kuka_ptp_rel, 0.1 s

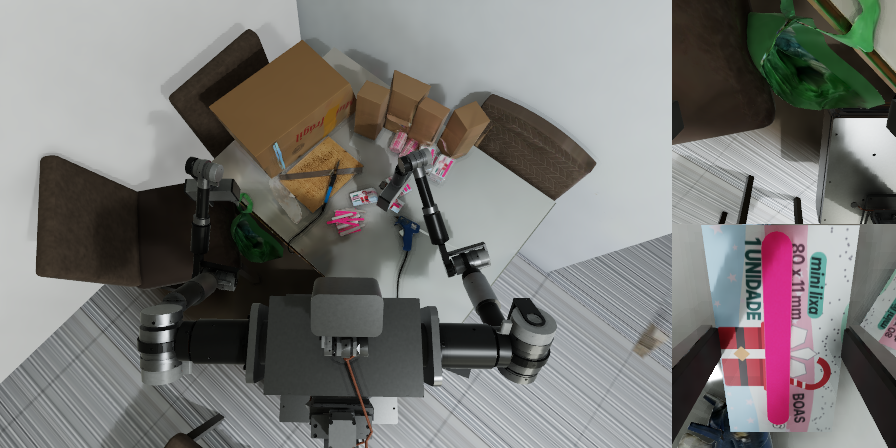R joints 137 -91 -111 -73 16 117 -32, 504 -179 55, 0 0 -100, 82 -58 0, 48. L joints -110 -88 102 -112 -10 132 -17, 458 415 113, -1 -2 -100, 2 -100 2, 82. Camera 9 15 1354, 29 0 -96, 2 -100 0

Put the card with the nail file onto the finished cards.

R: PTP_REL {A1 1.59, A2 -0.07, A3 1.33, A4 3.47, A5 -0.91, A6 -1.59, A7 2.13}
R: GRIP(42.9)
